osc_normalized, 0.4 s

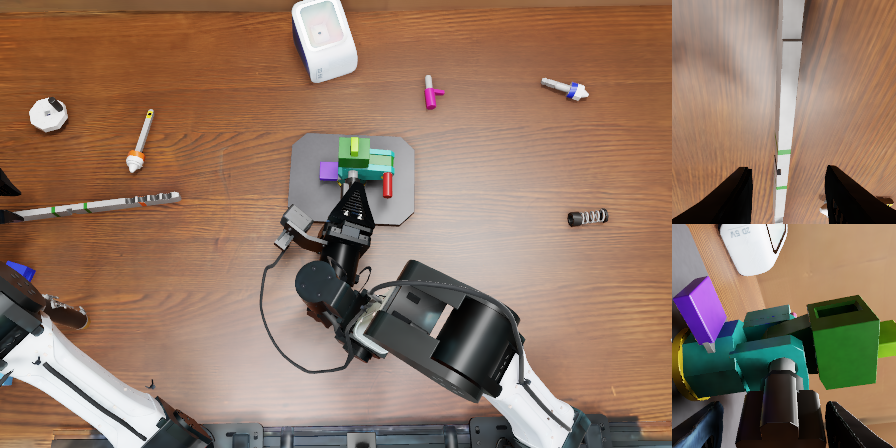R 363 9 72, 97 -24 -5, 0 -20 98, 51. L 359 533 75, 18 -23 -96, 98 15 15, 37. Camera 49 44 896, 31 -1 -95, -2 -100 0

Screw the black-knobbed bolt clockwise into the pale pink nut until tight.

[0.001, 0.001, 0.004, -0.001, 0.002, -0.003, 0.60, 0.000, 0.000, 0.000, 0.000, 0.000, 0.000, 0.27]
